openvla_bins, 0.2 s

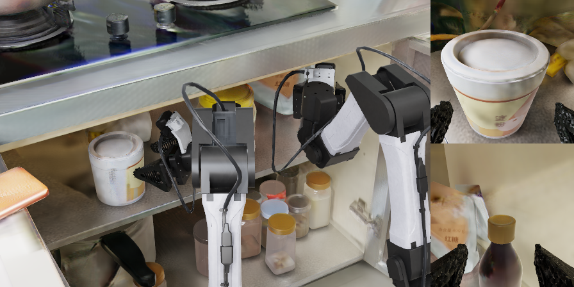R 236 -126 1526, 22 -58 78, 97 9 -20, 64. L -136 35 1394, -92 7 38, 28 -54 79, 94. Camera 861, -2 -84 -54

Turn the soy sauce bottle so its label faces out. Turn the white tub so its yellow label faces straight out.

129 127 130 127 128 128 174 127 135 135 127 128 129 255
